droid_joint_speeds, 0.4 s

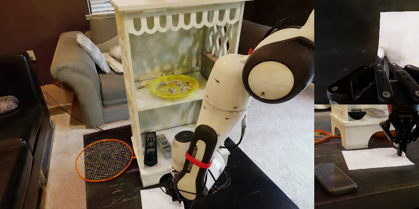R joints 18 83 -3 -90 4 175 42, 536 143 14, 5 -2 -100, 46 89 1, 9. Camera 126 532 798, 71 -50 -51, -59 -80 -4

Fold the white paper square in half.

[0.05, -0.45, 0.00, -0.51, 0.03, 0.05, -0.01, 1.00]
